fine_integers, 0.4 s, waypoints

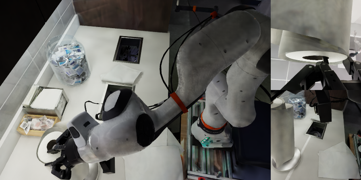R 571 375 345, 79 15 -59, -25 96 -9, 33. Camera 290 490 917, 11 -58 -81, -98 -19 0
57086,37504,34508,-3292,21753,460,3335

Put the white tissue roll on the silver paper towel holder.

56758,37772,34202,-3327,21752,732,28
